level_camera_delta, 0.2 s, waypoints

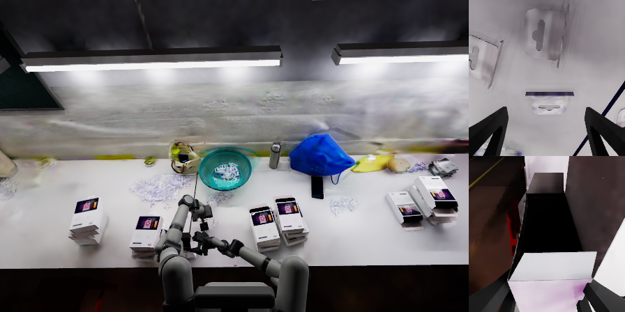R -260 1155 404, -97 26 0, 0 0 100, 47. L -219 1246 593, -2 100 6, -97 -1 -26, 68. Camera 1289, -2 76 65, 100 3 0

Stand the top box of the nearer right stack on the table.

R497507497499500499490 L500500500500500500499
